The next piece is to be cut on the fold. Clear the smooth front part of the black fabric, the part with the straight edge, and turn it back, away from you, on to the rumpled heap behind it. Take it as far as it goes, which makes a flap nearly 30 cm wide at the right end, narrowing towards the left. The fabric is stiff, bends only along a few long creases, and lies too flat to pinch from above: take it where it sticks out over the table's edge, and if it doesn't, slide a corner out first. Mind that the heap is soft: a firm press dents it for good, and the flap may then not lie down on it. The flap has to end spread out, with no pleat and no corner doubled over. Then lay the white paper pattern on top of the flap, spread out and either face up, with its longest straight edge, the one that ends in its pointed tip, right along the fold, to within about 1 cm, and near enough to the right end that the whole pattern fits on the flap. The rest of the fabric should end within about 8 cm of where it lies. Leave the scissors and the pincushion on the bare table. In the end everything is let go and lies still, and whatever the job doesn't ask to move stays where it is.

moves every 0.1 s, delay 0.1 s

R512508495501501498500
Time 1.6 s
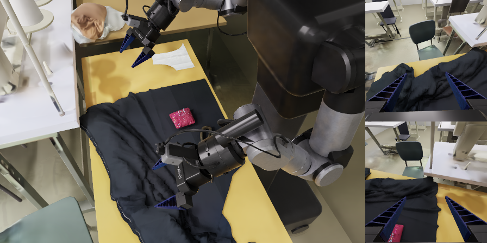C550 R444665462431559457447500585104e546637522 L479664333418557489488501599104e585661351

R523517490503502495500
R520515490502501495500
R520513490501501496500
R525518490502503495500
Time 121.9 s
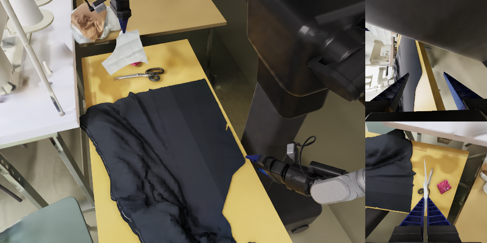C550 R437665506487599493454500589009e504573509 L563729391443549566559580492094e634636336

L492513506
L492512506
L493509505500501502500
L494506503
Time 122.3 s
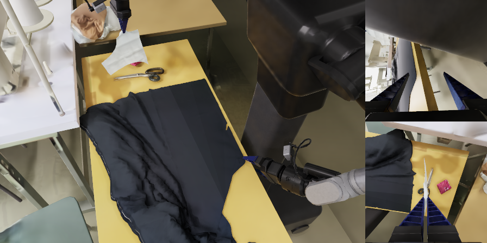C550 R437665506487599493454500589009e504573509 L561735393443548567559581491094e631640339

L494505502
L495505501
L495505501
L495503501
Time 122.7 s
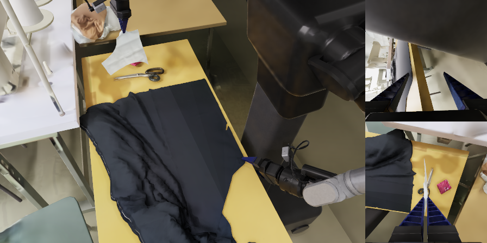C550 R437665506487599493454500589009e504573509 L561737394444548567558581491094e629643340

L494502500
L495505499
L496504499
L497504497
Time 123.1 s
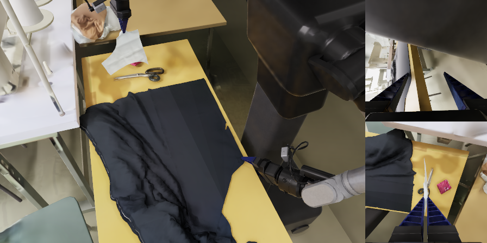C550 R437665506487599493454500589009e504573509 L560738395443547568557582492096e628644341

L497503497
L497503497
L497503497
L497503496
L497503496
L497503497
L497503497
L497503496
L497503496
L497503497
L497503497
L497503496
L497503496
L500503497
L502504498
L504504499
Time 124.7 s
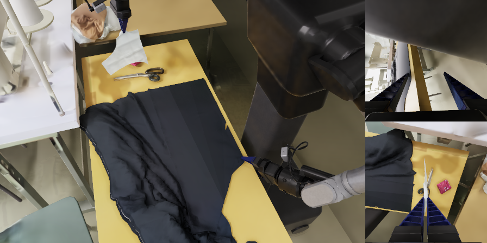C550 R437665506487599493454500589009e504573509 L560738395443547568557582492096e628644341

L506503499
L505503499
L503504498
L501503498
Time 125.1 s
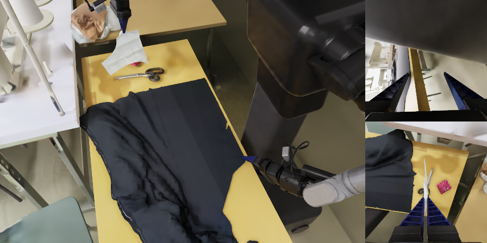C550 R437665506487599493454500589009e504573509 L562738395443546568557582492096e629644342

L501503497
L501503498
L501503498
L501503498
L501503498
L501503498
L501503498
L501503498
L501503498
L501503498
L501503498
L505503499
L509503500
L510503500
L508504499
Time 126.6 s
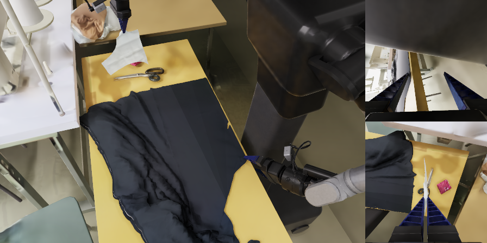C550 R437665506487599493454500589009e504573509 L564738396443546568557582492096e630643343

L508504499
L505504499e504500510
L506503499e504500511
L506503498
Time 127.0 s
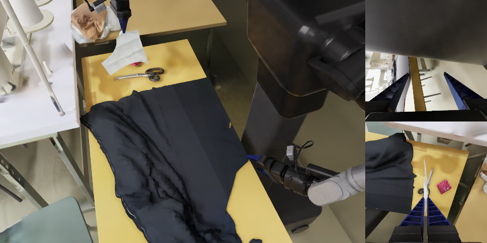C550 R437665506487599493454500589009e504573509 L566738396443546568557582492096e631643345

L508504499
L504504499
L503504498
L502503497
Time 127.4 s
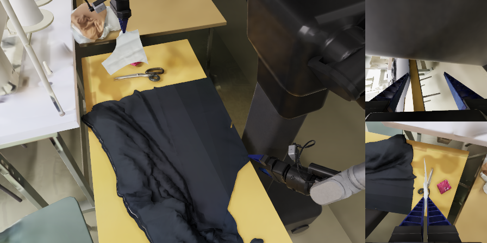C550 R437665506487599493454500589009e504573509 L567738397443546568557582492096e632643347

L502503497
L501503497
L501503497
L501503497
L501503498
L501503498
L501503498
L501503498
L501503498
L501503498
L501503498
L501503498
L501503498
L501503498
L500499497
L499494497
L491493497
L481492499
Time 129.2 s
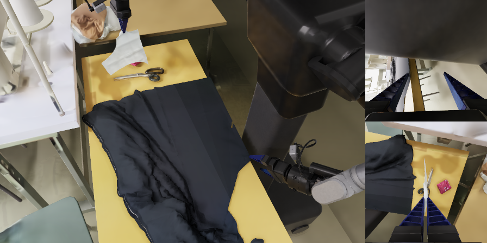C550 R437665506487599493454500589009e504573509 L568737396444549567559580491096e633642345

L476495500
L477499500
L483503500
L489506500
